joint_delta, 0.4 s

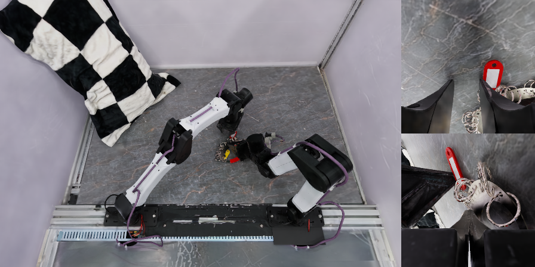R joints 33 96 21 40 6 95, 298 -84 15, 73 36 -58, -53 -23 -82, 0. L joints -47 151 142 -69 -7 -20, 361 -69 16, 22 -7 -97, -43 -90 -3, 30. Camera -167 14 956, 48 3 -88, 1 -100 -3

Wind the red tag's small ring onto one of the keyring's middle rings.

R504502497482508496500 L492499529516514492501
